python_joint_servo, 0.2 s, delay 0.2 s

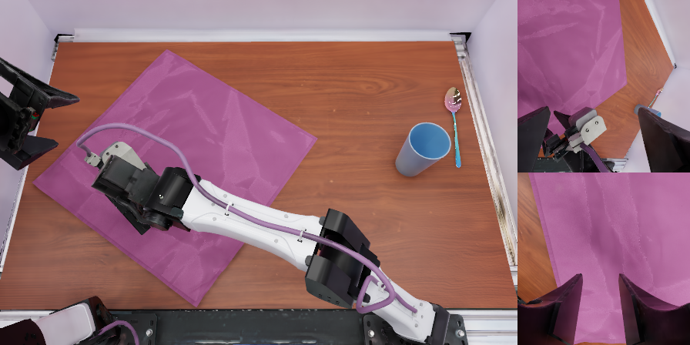R joints 68 137 129 -48 9 19, 228 222 111, 33 45 -83, 73 -68 -9, 37. L joints 21 78 91 -65 26 -37, 318 328 311, 67 -21 -71, 51 -58 64, 87. Camera 1 2 851, 38 0 -92, 0 -100 0
right.servo_j([1.181, 2.396, 2.247, -0.832, 0.152, 0.336])
right.gripper.move(0.037)
left.servo_j([0.366, 1.355, 1.582, -1.139, 0.460, -0.638])
left.gripper.move(0.087)

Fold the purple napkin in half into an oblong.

right.servo_j([1.327, 2.646, 2.505, -0.831, 0.233, 0.289])
right.gripper.move(0.036)
left.servo_j([0.367, 1.348, 1.579, -1.137, 0.458, -0.635])
